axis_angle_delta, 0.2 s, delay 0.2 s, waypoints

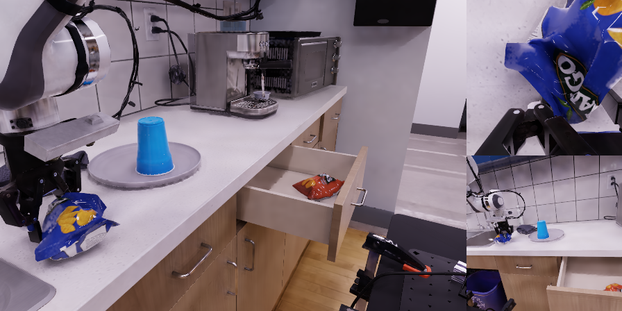R 658 202 18, -2 -1 -100, -20 98 -1, 57. Camera 177 443 317, 48 -80 -36, -86 -51 0

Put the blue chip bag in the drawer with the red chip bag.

position: -5.8 -1.1 0.6; rotation: 0.37 -0.77 -0.52 1.3; gripper: 5.8
